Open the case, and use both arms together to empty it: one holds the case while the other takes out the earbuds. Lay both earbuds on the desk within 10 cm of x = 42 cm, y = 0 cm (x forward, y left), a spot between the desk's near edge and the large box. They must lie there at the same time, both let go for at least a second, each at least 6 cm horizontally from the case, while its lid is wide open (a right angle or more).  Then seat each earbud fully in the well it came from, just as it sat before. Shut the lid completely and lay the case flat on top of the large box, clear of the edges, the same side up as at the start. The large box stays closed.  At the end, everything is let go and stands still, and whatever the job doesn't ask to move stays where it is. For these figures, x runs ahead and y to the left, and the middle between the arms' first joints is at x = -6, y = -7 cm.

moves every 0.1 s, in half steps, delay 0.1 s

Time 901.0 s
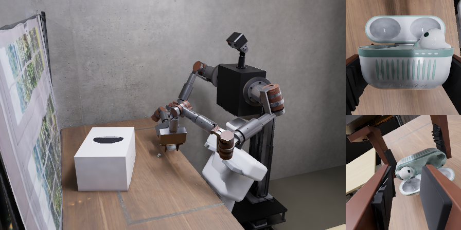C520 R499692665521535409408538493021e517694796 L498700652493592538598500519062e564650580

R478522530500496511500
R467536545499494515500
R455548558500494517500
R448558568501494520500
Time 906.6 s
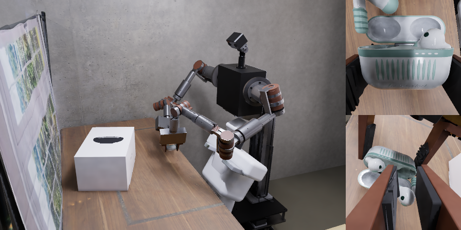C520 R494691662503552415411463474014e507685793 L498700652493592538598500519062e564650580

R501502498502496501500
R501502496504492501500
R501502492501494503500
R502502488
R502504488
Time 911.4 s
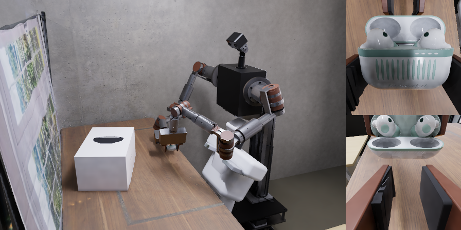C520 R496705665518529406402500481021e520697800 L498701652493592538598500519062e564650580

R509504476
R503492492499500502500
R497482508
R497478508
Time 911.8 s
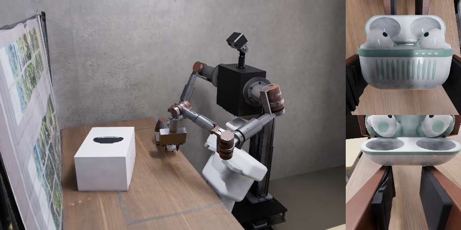C520 R497705662518527406402500481021e522697797 L498700652493592538598500519062e564650580

R499476502
R502478494
R506480489
R505488493
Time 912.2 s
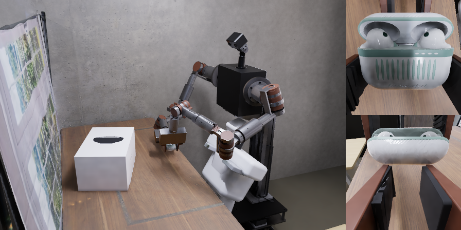C520 R497702662518528406402499481021e521696798 L498700652492592538598500519062e564650580

R503496499
R503498499
R503498499
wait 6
R503496499
hold
hold
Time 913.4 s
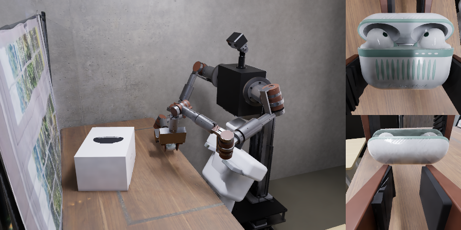C520 R496701662517528406402499482021e520696798 L498699651492592537598501518062e564650579

hold
hold
hold
hold
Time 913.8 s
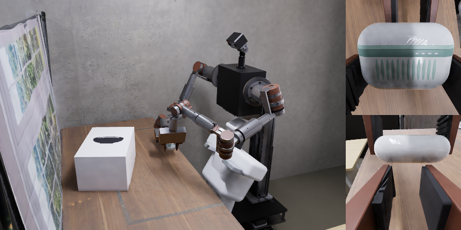C520 R497700662518527406402499481021e520696798 L498699652492592538598501519062e564650580

R493498512
R489494526
R487484548 L494490500495506502490
R486478567 L488478498491512507490
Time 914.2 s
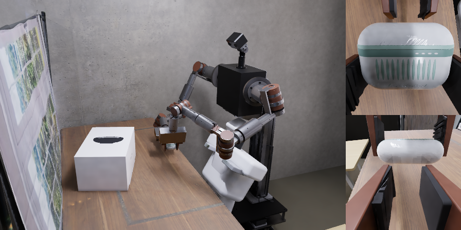C520 R497698665519527406402499481021e519697801 L498699652493592538598501518062e563649580

R483476577 L477456494482526515490
R482474579 L468436488476538519490
R485478565 L464424487473542522490
R487484553 L459416485471546526490
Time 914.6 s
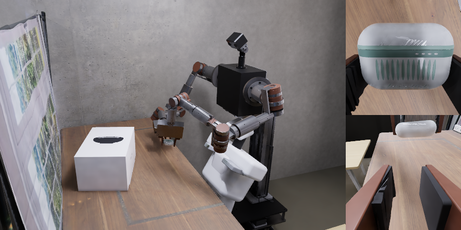C520 R493692681518527406402500481021e516699813 L493689651489596526599513494062e558641584

R491488535 L455420484470546525490
R494494523 L451424482470546525490
R498498510 L447434483471546526490
L439442480471546528490
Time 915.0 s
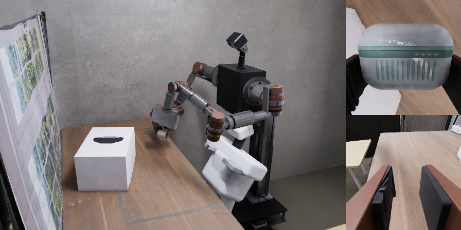C520 R492690687518527405402499481021e514699818 L483673647477597510586525455062e553628589

L434456478470546525490
L429464474470546525490
L422474468470546525490
L418484462470544525490
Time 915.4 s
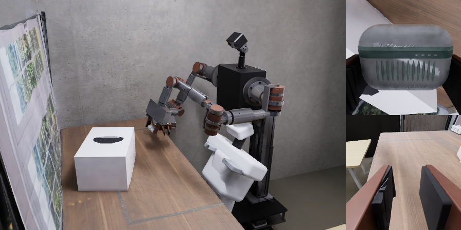C520 R492690687518527405402499481021e514700819 L468664642460592500558525423061e551621591

L414498460470544525490
L414506462468544523490
L417510466471542521490
L416510467473540522490
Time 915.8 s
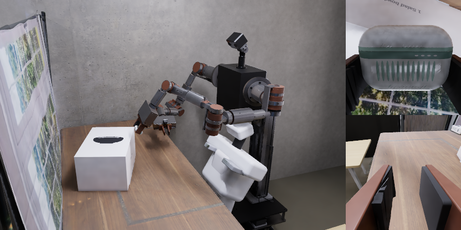C520 R492690687518527405402499481021e514700819 L449662635442581497523513403061e551621591

L432518477480528514490
L441526487488520510490
L452532497494510506490
L463540497
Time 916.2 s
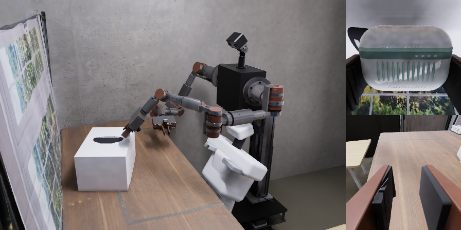C520 R492690687518527405402499481021e514700819 L434666630433574499502501400061e550624593

L476530502
L485518501
L493508502
hold
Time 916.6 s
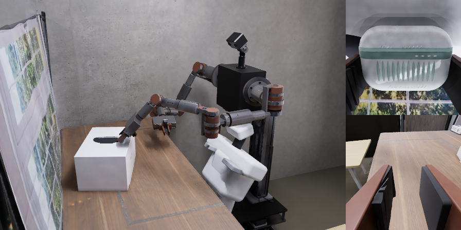C520 R492690687518527405402499481021e514700819 L429673630433574499502500400061e548627598

hold
hold
hold
L496504501500502500508
L492508499
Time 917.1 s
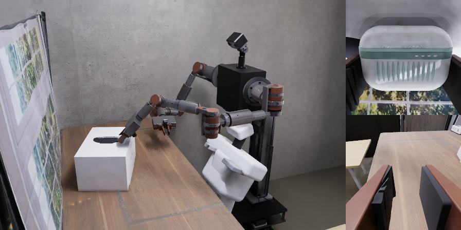C520 R492690687518527405402499481020e514700819 L429673630433574499502500400062e548627598

L492510499
L491510501
L491510501
L492510499
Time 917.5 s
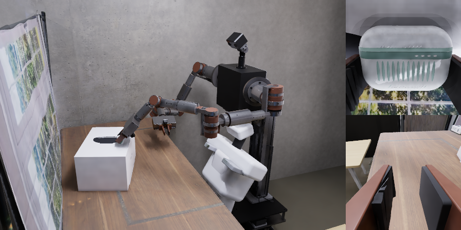C520 R492690687518527405402499481020e514700819 L427673630433574499501500400062e547627600

L492512499
L492514499
L492512499
L494510500
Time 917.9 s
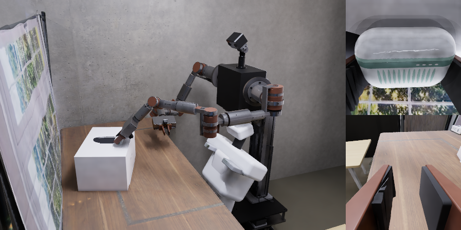C520 R492690687518527405402499481020e514700819 L425675630432573499501500400062e546628602

L497508501
hold
hold
hold
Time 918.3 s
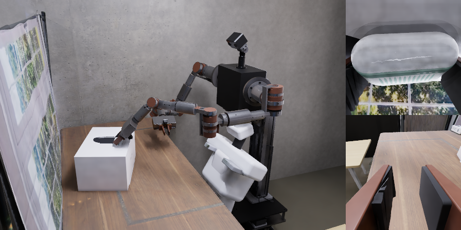C520 R492690687518527405402499481020e514700819 L424676630432574499501500400062e546628603

hold
hold
L500502500500500500514
L500502500500500500511
hold
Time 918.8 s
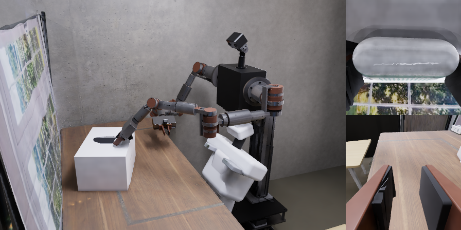C520 R492690687518527405402499481020e514700819 L424677630433574499501500400071e546629603

hold
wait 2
L507488498
L512478496
L520464497
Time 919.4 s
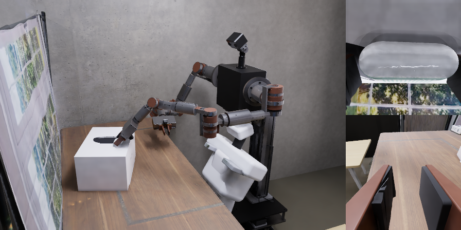C520 R492690687518527405402499481020e514700819 L425677630433574499501500400072e547628602

L530456500
L532446499
L533440497
L526450499
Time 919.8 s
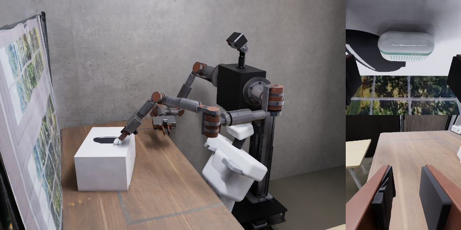C520 R492690687518527405402499481020e514700819 L432668630434575499501500400072e549624596

L519462500
L515474501
L509484499
L504492499
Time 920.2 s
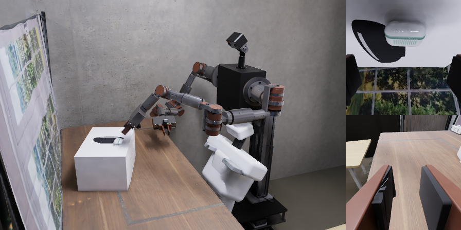C520 R492690687518527405402499481020e514700819 L436660630433575499501500400072e550621592

hold
hold
hold
hold
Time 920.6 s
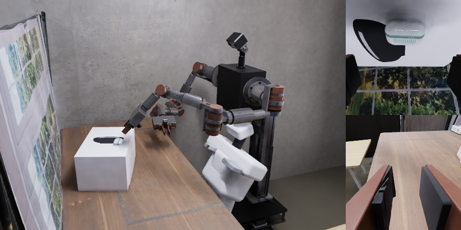C520 R492690687518527405402499481020e514700819 L436660630433575499501500400072e551620592

hold
hold
hold
hold
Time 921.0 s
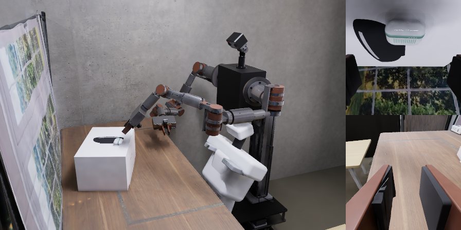C520 R492690687518527405402499481020e514700819 L436660630433575499501500400072e551620592

hold
hold
hold
hold
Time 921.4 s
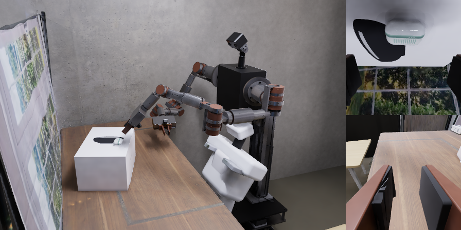C520 R492690687518527405402499481020e514700819 L436660630433575499501500400072e551620592

hold
hold
hold
hold
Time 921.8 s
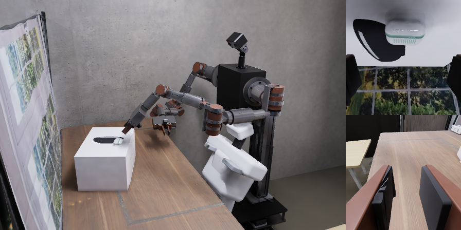C520 R492690687518527405402499481020e514700819 L436660630433575499501500400072e551620592

done
